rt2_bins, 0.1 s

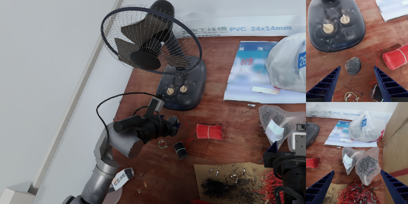R 435 -214 225, 79 14 -59, 18 -98 1, 103. L 488 219 89, 63 -15 -76, -24 -97 -1, 77. Camera 174 -180 984, 35 46 -82, 31 -88 -36

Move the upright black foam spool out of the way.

0 128 128 128 128 128 128 0 129 131 125 128 128 128 67
